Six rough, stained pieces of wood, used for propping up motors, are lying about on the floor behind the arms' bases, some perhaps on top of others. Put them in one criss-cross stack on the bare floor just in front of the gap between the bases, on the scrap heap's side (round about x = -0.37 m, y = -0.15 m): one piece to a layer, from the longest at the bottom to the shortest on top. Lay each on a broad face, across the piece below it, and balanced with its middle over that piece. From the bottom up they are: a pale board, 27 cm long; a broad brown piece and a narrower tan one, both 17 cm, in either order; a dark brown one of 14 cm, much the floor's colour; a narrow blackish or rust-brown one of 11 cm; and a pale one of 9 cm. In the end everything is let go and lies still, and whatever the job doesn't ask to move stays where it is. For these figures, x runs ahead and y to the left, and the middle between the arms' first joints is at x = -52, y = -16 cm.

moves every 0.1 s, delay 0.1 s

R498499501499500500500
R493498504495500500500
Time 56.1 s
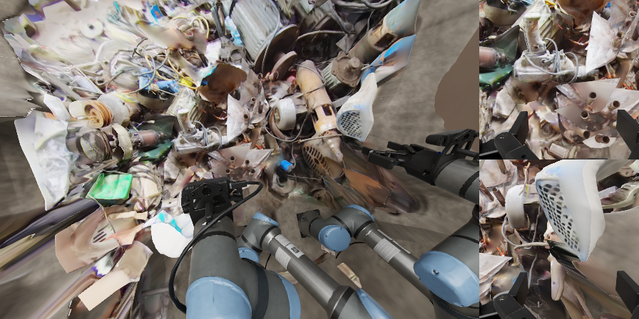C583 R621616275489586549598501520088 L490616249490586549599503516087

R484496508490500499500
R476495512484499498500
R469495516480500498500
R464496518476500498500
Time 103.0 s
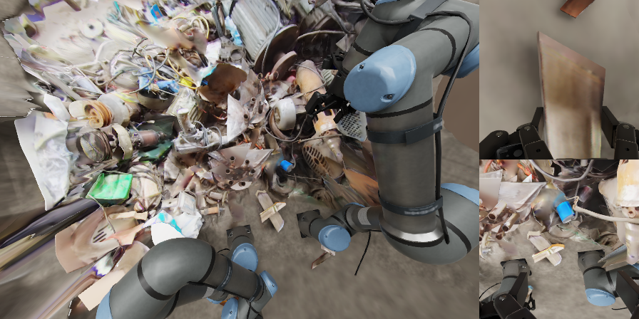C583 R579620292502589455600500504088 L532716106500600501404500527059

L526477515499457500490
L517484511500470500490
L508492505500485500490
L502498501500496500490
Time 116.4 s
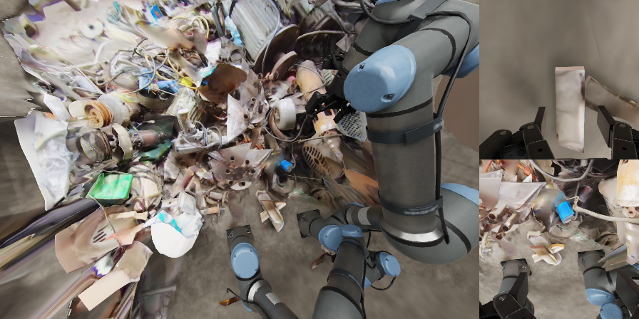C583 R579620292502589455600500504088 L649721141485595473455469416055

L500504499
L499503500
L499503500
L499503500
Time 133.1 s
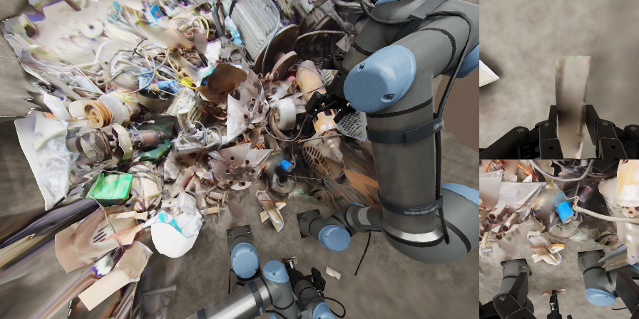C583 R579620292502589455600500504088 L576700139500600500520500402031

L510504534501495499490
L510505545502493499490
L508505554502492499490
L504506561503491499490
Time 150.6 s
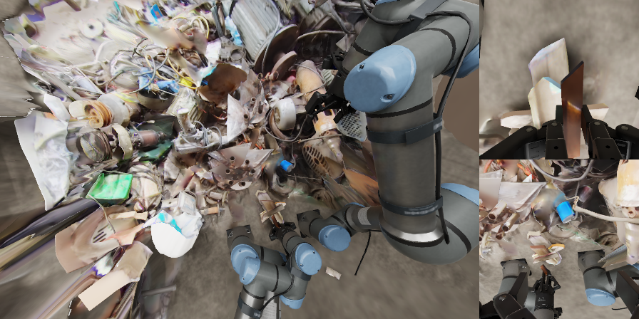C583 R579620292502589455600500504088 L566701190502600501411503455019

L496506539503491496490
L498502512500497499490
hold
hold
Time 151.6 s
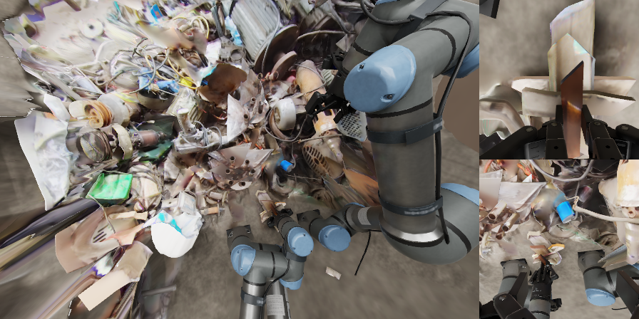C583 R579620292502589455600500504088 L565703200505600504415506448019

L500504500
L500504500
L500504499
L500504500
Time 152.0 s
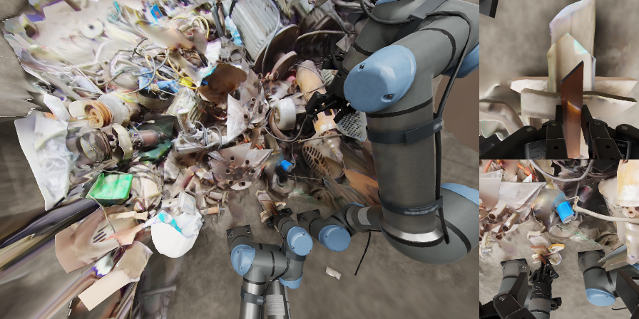C583 R579620292502589455600500504088 L565704200505600504415506448019

L500504500
L500504500
L500504499
L500503500
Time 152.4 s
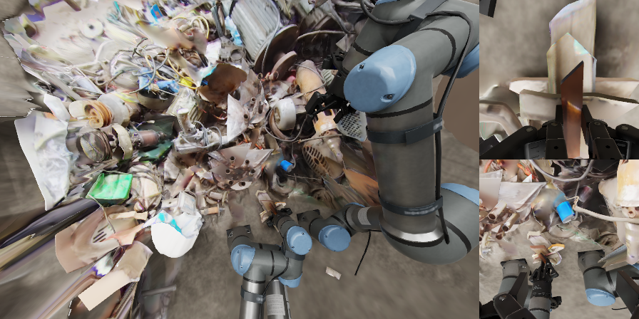C583 R579620292502589455600500504088 L565705200505600504415506448019

L500503500
L500503500
L500503499
hold
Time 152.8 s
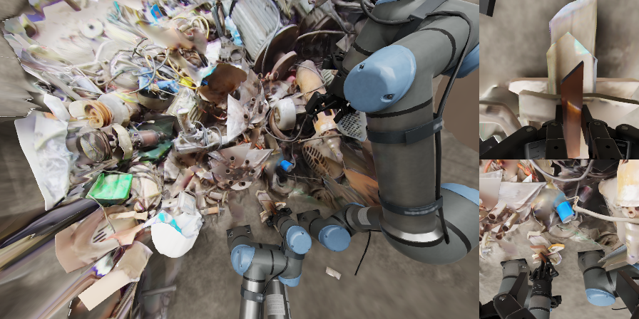C583 R579620292502589455600500504088 L565706200505600504415506448019

hold
hold
hold
L500500500500500499535
L500499500500500499535
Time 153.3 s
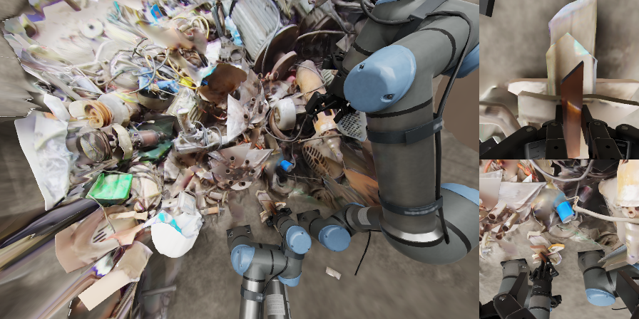C583 R579620292502589455600500504088 L565706200505600504415506448019

L500498500500500499535
L500498500500500500524
L500493501500500500513
L500488501
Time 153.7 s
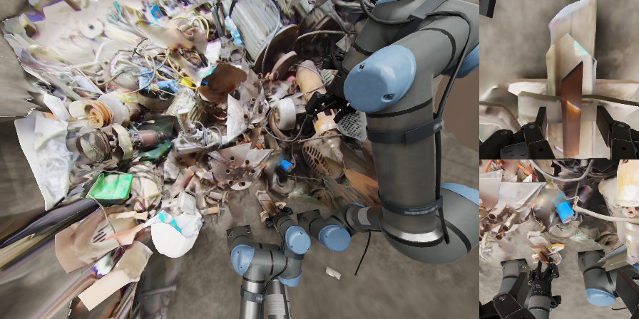C583 R579620292502589455600500504088 L565705200506600504415507448054

L500484501
L500484500
L500490500
L500495500
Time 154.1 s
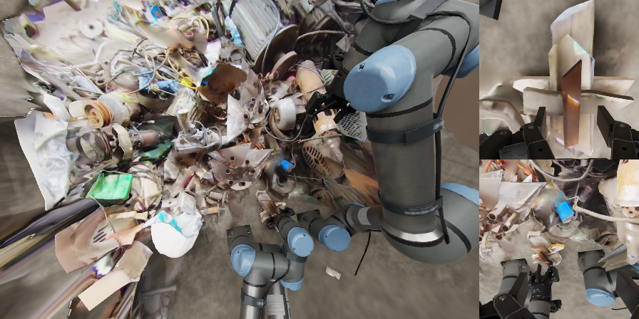C583 R579620292502589455600500504088 L565701200506600503415507448054

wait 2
L502498499
L507496494
L514492486499500500500
L520489478498501501500
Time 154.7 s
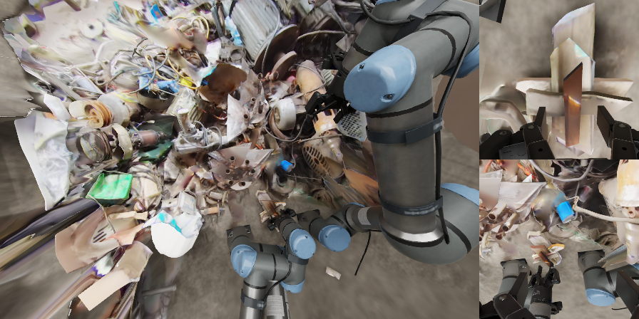C583 R579620292502589455600500504088 L567699198506600503415507448054

L525485470
L528483462498501502500
L529481455
L526480450498501502500
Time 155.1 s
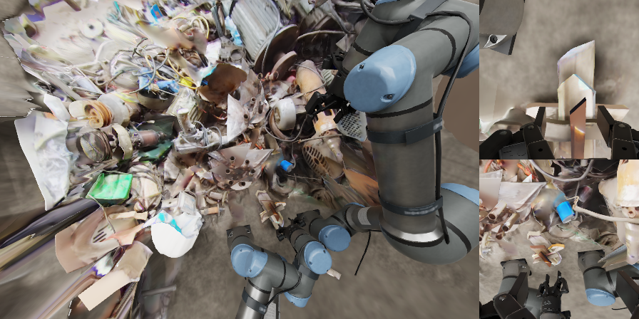C583 R579620292502589455600500504088 L576693185504600501414504449054

L522480446
L518480444499501502500
L513481444
L508482447500501502500
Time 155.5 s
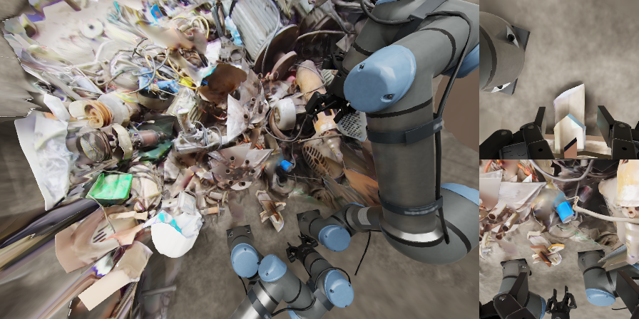C583 R579620292502589455600500504088 L584686165502600500413502450054

L504484452500501502500
L501486459
L499489469
L498493481
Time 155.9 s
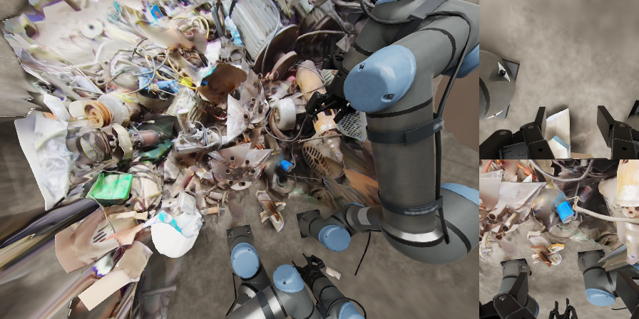C583 R579620292502589455600500504088 L584681150501600500413500451054

L499497492
hold
hold
hold
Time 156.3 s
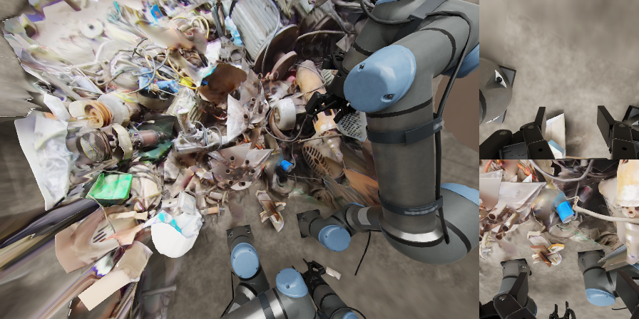C583 R579620292502589455600500504088 L584680148501600500413500451054

hold
L504499500500499501500
L513498500500497501500
L527497499500494501500
L542498496500491500500
L556501492500489500500
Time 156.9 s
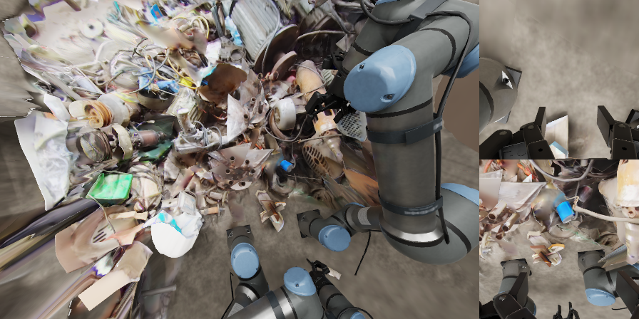C583 R579620292502589455600500504088 L590679147500600500415500447054

L568507486500487500500
L576516479500485500500
L581526470500484500500
L581537461500484500500
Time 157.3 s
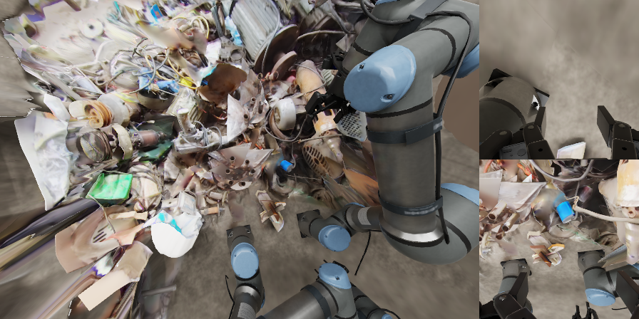C583 R579620292502589455600500504088 L618684141500600500427500431054

L578547453500484500500
L571555447500484500500
L561559444500485500500
L549560446500487500500
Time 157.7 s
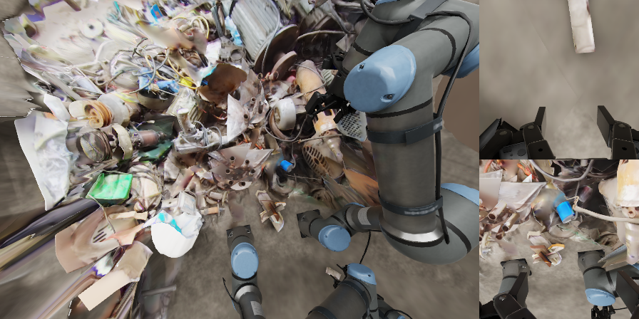C583 R579620292502589455600500504088 L645702123500600500442500418054

L537554452500489500500
L525545462500492500500
L514529475500495500500
L505513489
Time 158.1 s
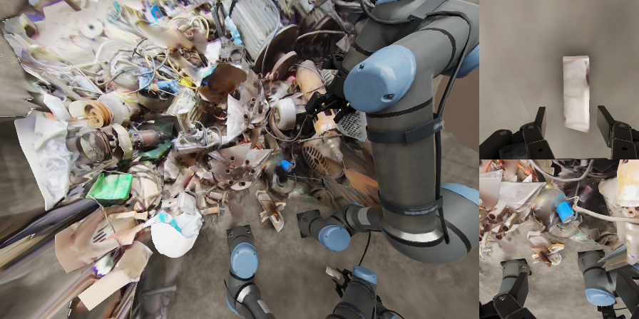C583 R579620292502589455600500504088 L655719108500600500452500412054

L502503497
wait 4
L500502500
L500504500
L500506500
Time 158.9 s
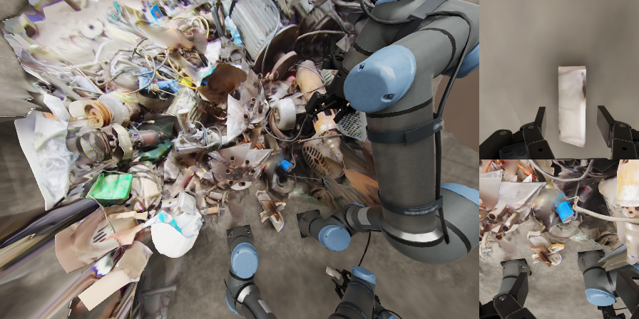C583 R579620292502589455600500504088 L656720108500600500452500412054

L499506500
L499505500
L499505500
L499505500
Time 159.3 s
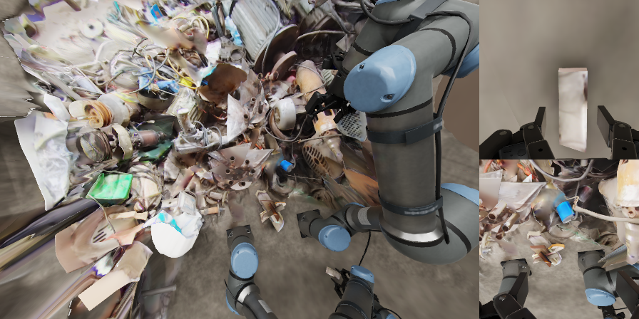C583 R579620292502589455600500504088 L656722108500600500452500412054

L499504500
L499503500
L499503501
L499504501
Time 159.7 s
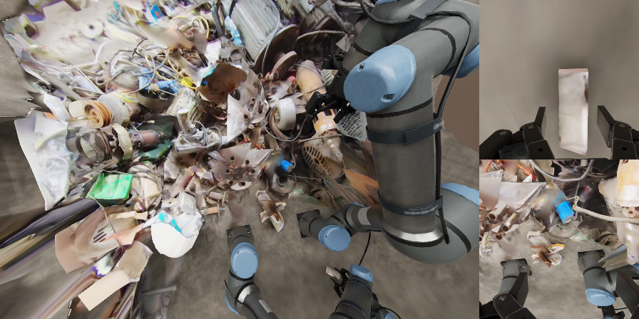C583 R579620292502589455600500504088 L656723108500600500452500412054

L499504501
L499504500
L499504500
L499504501
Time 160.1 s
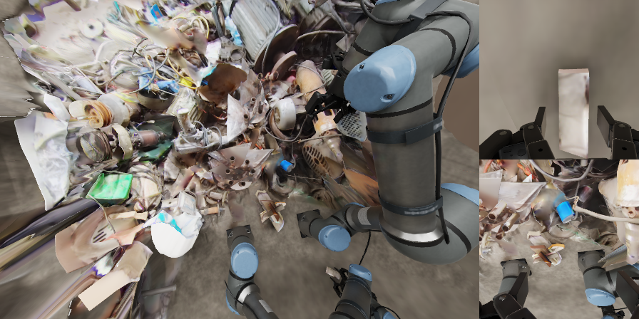C583 R579620292502589455600500504088 L656724108500600500452500412054

L499504501
L499503501
L499503500
L499502500
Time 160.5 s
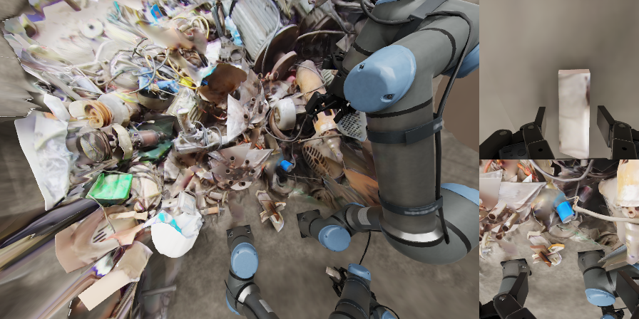C583 R579620292502589455600500504088 L656725108500600500452500412054

hold
hold
hold
L499500501500500500460
L500500500500500500460
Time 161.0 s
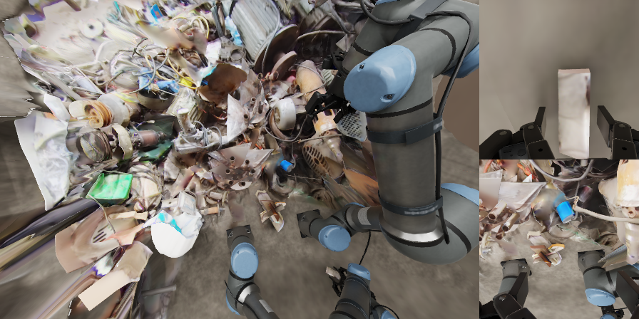C583 R579620292502589455600500504088 L656725108500600500452500412053

L500500500500500500460
L501499500500500500463
L500497500500500500474
L500495500500500500474
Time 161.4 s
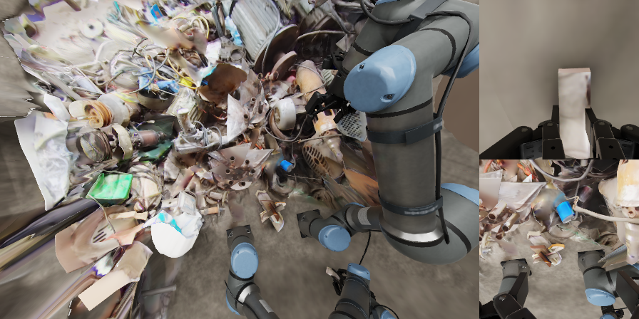C583 R579620292502589455600500504088 L656725108500600500452500412026

L500489500500500500474
L501485500
L501483500
L501489500
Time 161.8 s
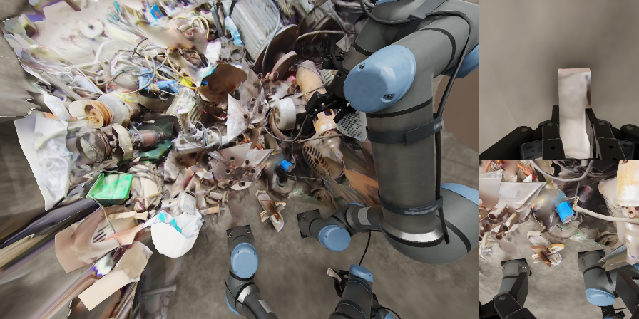C583 R579620292502589455600500504088 L656721108499600500452500412026

L501494500
hold
hold
hold
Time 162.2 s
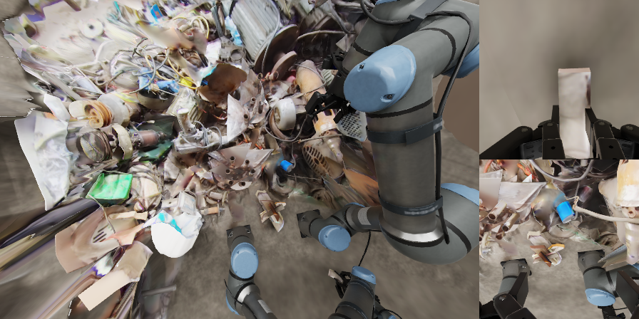C583 R579620292502589455600500504088 L656720108500600500452500412026

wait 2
L497496502
L490487509
L477473518
L464461526
